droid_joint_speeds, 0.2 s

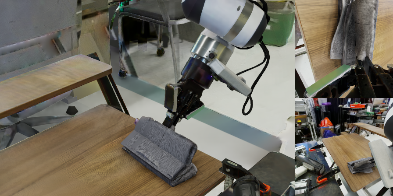R joints -57 46 31 -109 18 132 -39, 546 -150 76, 8 63 -77, 9 77 64, 9. Camera -50 534 630, 62 -63 -47, -72 -70 0

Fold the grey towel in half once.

[0.08, -0.01, -0.07, -0.03, -0.08, 0.13, 0.06, 1.00]
